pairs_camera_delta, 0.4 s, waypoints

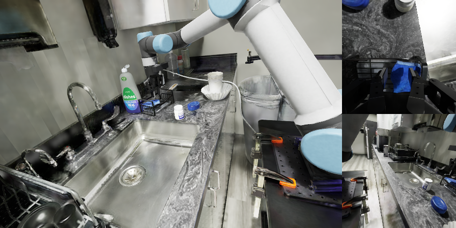R -81 -115 914, 15 88 46, -60 44 -66, 38. Camera 574, -15 -88 -46

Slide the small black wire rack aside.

position x=-59 y=+24 z=-14 rotation rx=-0.1 ry=+0.0 rz=-0.1 grip=-2
